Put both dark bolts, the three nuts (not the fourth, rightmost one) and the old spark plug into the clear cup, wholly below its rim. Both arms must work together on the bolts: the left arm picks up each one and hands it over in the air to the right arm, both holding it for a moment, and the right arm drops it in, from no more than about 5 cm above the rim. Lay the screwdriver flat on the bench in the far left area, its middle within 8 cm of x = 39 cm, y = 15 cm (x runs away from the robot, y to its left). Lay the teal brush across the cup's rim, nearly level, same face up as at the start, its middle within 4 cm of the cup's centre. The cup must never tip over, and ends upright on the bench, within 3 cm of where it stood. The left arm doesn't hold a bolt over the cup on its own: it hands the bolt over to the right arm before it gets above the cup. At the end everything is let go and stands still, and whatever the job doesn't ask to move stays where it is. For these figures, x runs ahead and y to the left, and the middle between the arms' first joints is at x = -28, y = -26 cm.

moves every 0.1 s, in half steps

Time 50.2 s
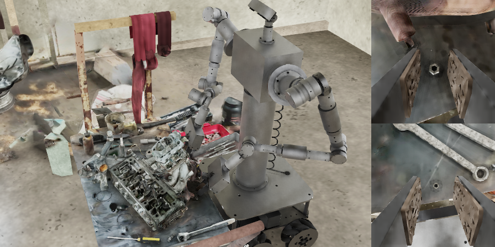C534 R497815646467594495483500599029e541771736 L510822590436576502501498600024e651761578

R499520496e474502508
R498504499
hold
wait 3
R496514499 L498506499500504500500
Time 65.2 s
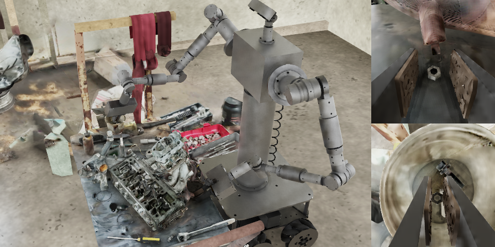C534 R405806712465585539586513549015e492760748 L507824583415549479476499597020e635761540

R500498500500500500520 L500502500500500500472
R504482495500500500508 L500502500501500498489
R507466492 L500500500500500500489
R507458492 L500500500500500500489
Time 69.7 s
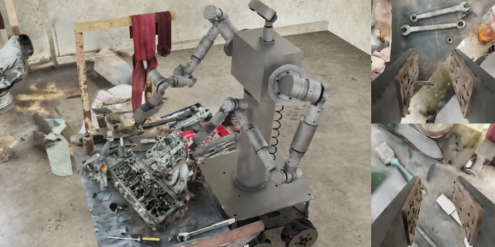C534 R441798688456586525560508580029e506768747 L507795635454586520552508585028e591770554

R581514450503472497500 L547458398491534497500
R579514449503472497500e545514492 L540468391490534499500
R579514449503472499500e546514491 L528474383492534497500e543460394
R581514450503472499500 L517478379491534497500e543450396
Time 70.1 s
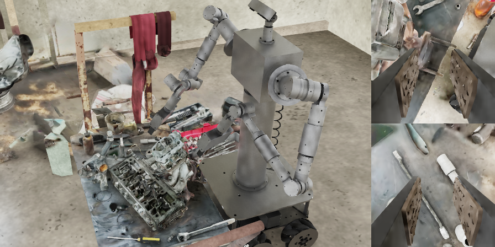C534 R458801677452586517541505591029e514770745 L515788612463589526574511567028e597762532

R581514450503472497500 L504482381491534497500
R579514449503474497500 L493486381491538497500
R580514447503472499500 L480496383491538495500
R579514449503472499500 L469506383491536495500
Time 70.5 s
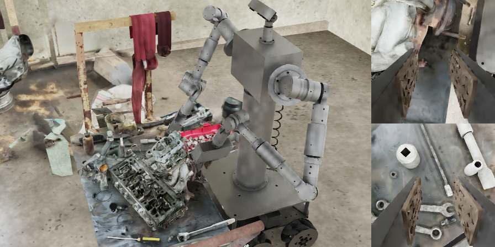C534 R475804666451587509521502598029e520771743 L513787587474592530590512541028e601749513

R577516451503474499500 L461514387492536497500
R575518450503474499500 L458520390492536499500
R566520456503476499500 L457524392490538499500
R556524460503478499500 L457526394490538499500e473472480
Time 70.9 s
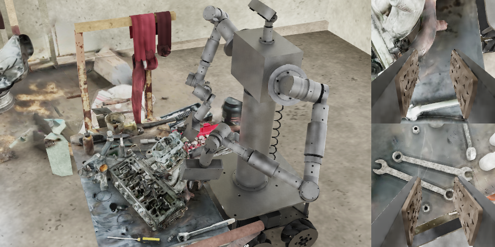C534 R490808655451587501502500600029e524772741 L505792563485594529599512511028e598739503

R540530470503484499500 L454526395492536499500e469478487
R527534478502490501500 L455528397492536499500
R510530489 L452532401491538501500
R499524496 L449538404490538503500
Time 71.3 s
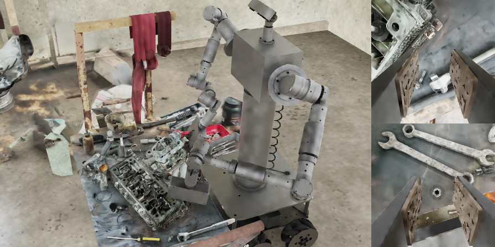C534 R495815651451587498495499600029e526772740 L495800540493596526597513480028e590734501

R498514499 L445550421490536503500
L442558435491534501500
L453558458493526502500
L462554476495520502500
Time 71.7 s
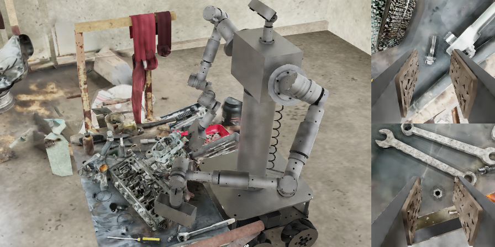C534 R495816651451587499495499600029e526772740 L485812527497598522590512458028e579733504

L476544490497512501500
L485534499500504500500
L496518501
Re489498500
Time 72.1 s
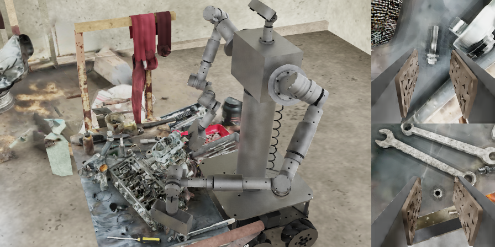C534 R495816651451587499495499600029e526772740 L483818526498598521588512455028e575735506

Re489498500
hold
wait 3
R497516501500508500500 L496506499494506504500
R495534502500516500500 L494512498487510506500
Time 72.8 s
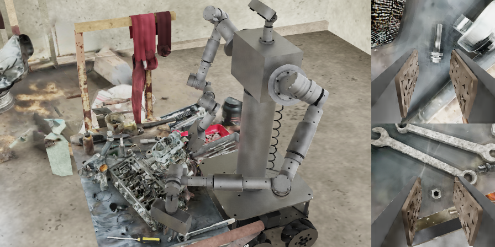C534 R494819651451587501500499600029e526772740 L482819527496598518587512452028e576735506

R492536504500512500500 L496520499487510506500
R496528501 L496526501492508506500
R496520501 L497528503495504502500
R496514501 L499528504
